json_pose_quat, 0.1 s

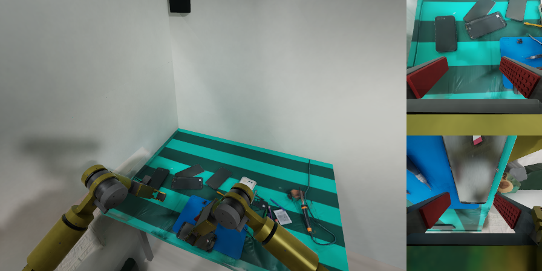R 460 46 37, 20 43 -88, -91 41 -1, 76. L 575 201 109, 50 -23 -84, -41 -91 1, 83. Base. Camera 57 0 776, 81 0 -58, 0 -100 0
{"right": {"position": [0.460, 0.046, 0.037], "rotation": [0.207, -0.526, 0.814, 0.130], "gripper": 0.076}, "left": {"position": [0.575, 0.201, 0.109], "rotation": [0.063, 0.938, -0.199, 0.278], "gripper": 0.083}, "base": [0.000, 0.000, 0.000]}

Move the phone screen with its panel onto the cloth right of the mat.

{"right": {"position": [0.463, 0.051, 0.026], "rotation": [0.208, -0.527, 0.814, 0.128], "gripper": 0.077}}
